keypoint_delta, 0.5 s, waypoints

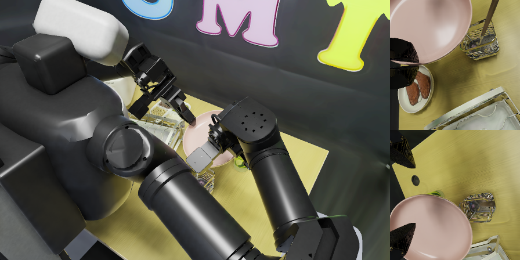R 111 651 581, 13 88 45, -66 -26 71, 92. L -13 694 755, 46 88 6, -58 25 78, 4. Camera 924, 0 69 72, 100 0 0

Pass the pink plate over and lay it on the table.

R496535523514494483516511490 L500500500503499496498501503
